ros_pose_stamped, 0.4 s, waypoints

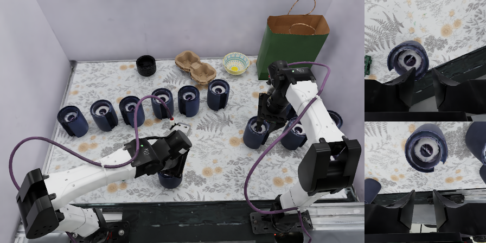R 274 -273 175, 15 7 -99, -24 -96 -11, 35. L 165 33 142, 43 -30 -85, -43 -90 10, 34. Camera -178 11 952, 54 -1 -84, -6 -100 -3
right_pose: {position: {x: 0.2740, y: -0.2728, z: 0.1753}, orientation: {x: -0.989, y: 0.125, z: -0.072, w: 0.046}}
right_gripper: {position: 0.0349}
left_pose: {position: {x: 0.1651, y: 0.0334, z: 0.1416}, orientation: {x: 0.941, y: -0.199, z: 0.253, w: 0.104}}
left_gripper: {position: 0.0338}

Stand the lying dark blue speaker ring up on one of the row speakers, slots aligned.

right_pose: {position: {x: 0.2800, y: -0.2831, z: 0.1703}, orientation: {x: -0.987, y: 0.134, z: -0.074, w: 0.054}}
right_gripper: {position: 0.0350}
left_pose: {position: {x: 0.1678, y: 0.0314, z: 0.1448}, orientation: {x: 0.938, y: -0.199, z: 0.263, w: 0.108}}
left_gripper: {position: 0.0344}
